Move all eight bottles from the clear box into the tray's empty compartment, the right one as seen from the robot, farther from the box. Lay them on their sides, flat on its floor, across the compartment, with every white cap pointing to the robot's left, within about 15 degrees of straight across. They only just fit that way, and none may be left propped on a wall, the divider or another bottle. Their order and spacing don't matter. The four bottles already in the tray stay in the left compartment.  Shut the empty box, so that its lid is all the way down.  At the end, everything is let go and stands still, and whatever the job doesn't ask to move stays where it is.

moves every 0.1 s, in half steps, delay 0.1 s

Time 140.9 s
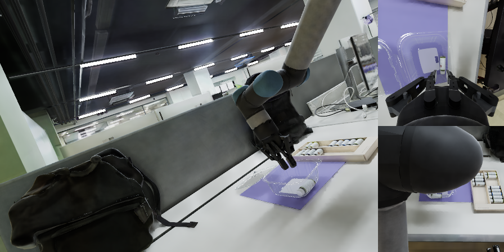C503 R565571418514596474546471416028

R500496500
hold
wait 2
R496502499504500501500
R489506497509500504500
R484508496512500505500
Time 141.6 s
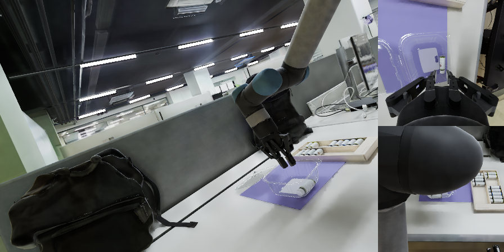C503 R565570418513596475546471416028

R486508495509500504500
R491506496507500502500
R495506495
R499504496
R499504496
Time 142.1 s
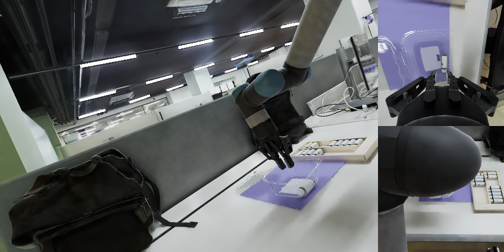C503 R563571418512597479546476415028

R501502498
hold
hold
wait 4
R507508494498500499472
R514516488496500499472
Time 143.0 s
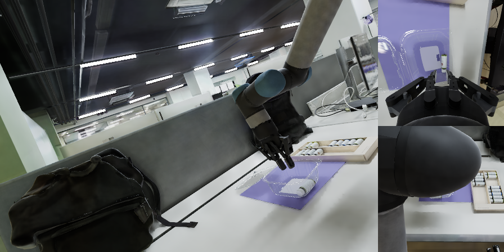C503 R563571418512597479546476415028

R516518488496500499472
R521524484493500498490
R525530484493500498488
R521526486495500497500
R521532484495502497500
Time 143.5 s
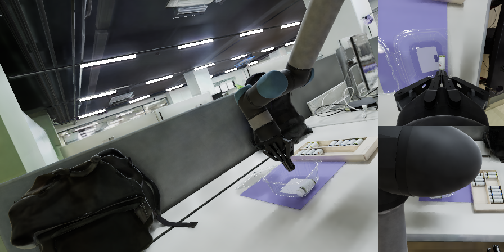C503 R566574416513596477546474415001

R521534484495502497500
R518540483
R518544483
R517546485
R513548486
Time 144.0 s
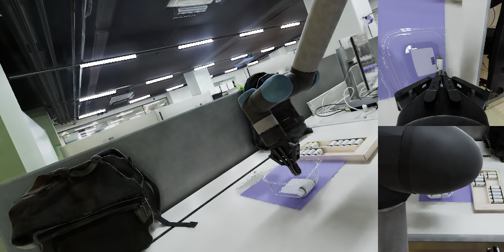C503 R568579413514596475545472415001

R511548487
R509546487
R508540492
R505534495
R504526499
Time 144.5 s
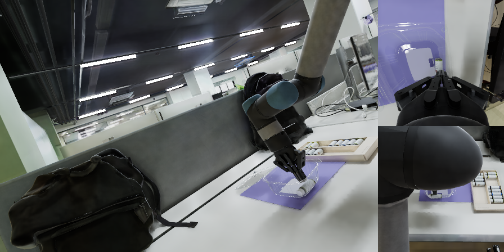C503 R569584412514596475545472415001

R501522504
R497518511
R492514518
R492512518
R491510521
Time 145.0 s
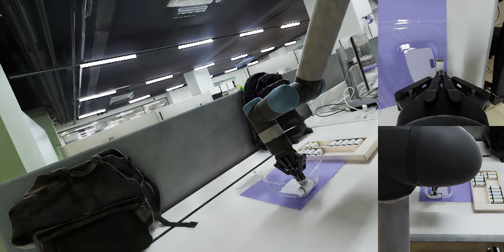C503 R569586413514596475545472415001

R491510521
R490510519
R490510519
R490510519
R490510517
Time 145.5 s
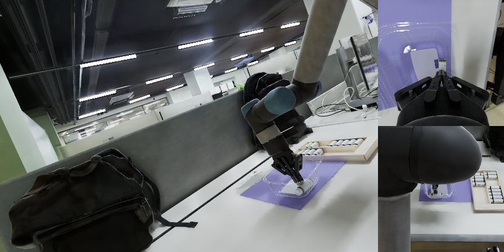C503 R567587416514596475545472415001

R489510515
R492498510
R493486506
R496484501
R500486498
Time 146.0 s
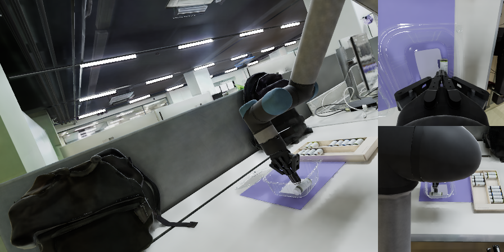C503 R566586418514596475545471416001

R499490496
R501492496
R500496494
R502496493
R502498493
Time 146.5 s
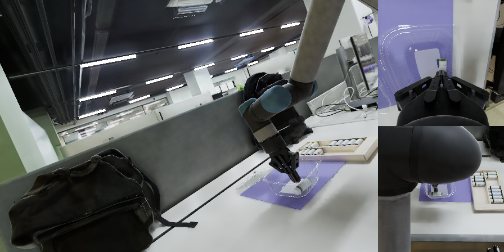C503 R567585417514596475545471416001

R502498493
R502498493
R501498496498500500527
R501500498498500500527
R500500498498500500527
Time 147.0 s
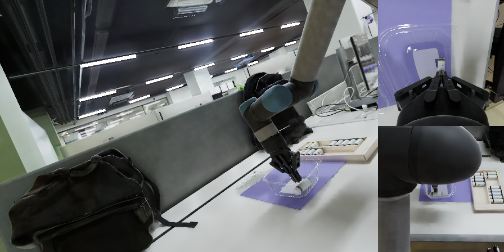C503 R567585416514596475545471416002

R500500500500500500526
R500500500500500500511
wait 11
R497508497505500503500
R496514491510498506500
R498522490510498506500
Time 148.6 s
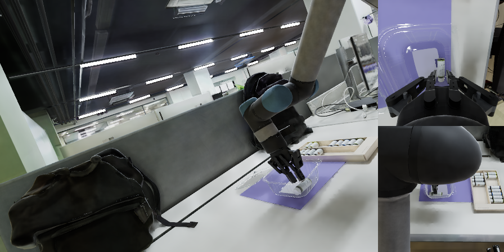C503 R567585416513596475545472415028

R499526488507498504500
R500526490
R500524490
R500522490
R500520492
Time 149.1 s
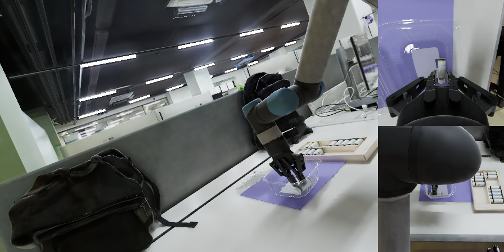C503 R567588416512597479546476415028

R500516492
R500514492
R500510492
R500508492
R500508494
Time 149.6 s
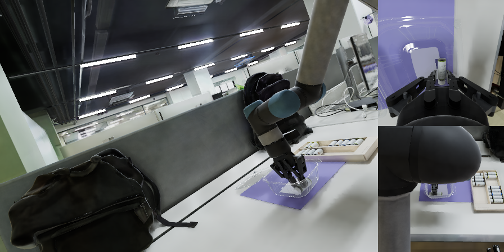C503 R567589415512597479546476415028

R499508494
R499506494498500500472
R499504496500500500472
R500498498500500500472
R500492498
R500460500500500500479
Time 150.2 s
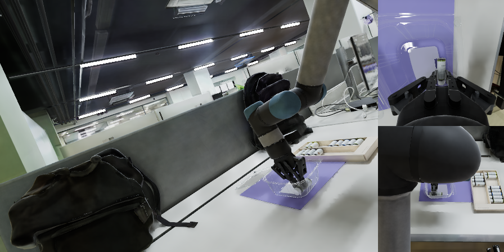C503 R567590414512597479547476415021

R500428500500500500479
R500398502500500500479
R501378504
R505366511
R510362516
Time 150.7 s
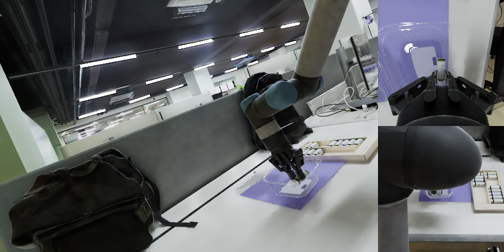C503 R567579414512597478547475415021

R510390516
R510422516
R507450513
R505470511
R504480509
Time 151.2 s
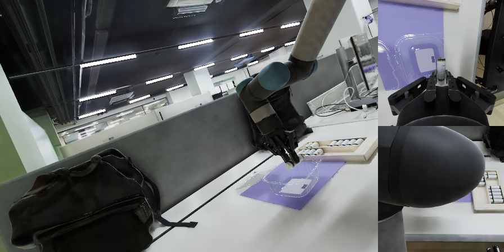C503 R568567415512597478547475415021

R504484509
R502488508
R501492506
R501496504
hold
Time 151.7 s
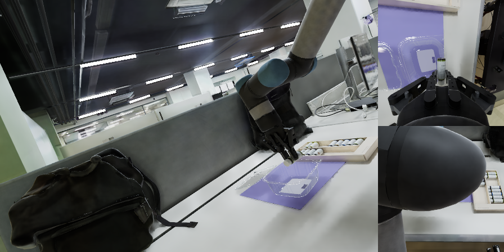C503 R568565416512597479547476415021

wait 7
R500504498
R500504498
R500502498
hold
hold
hold
R509504518500500502490
R536514571504498507490
R582526648510498514490
R644540728516496521490
R631534702515496517490
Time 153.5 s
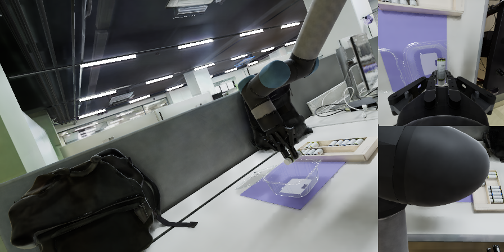C503 R576568430507598481549480415021

R685546738519496518490
R647534678516496513490
R699544702520494514490
R658532652515496511490
R702540666519496510490
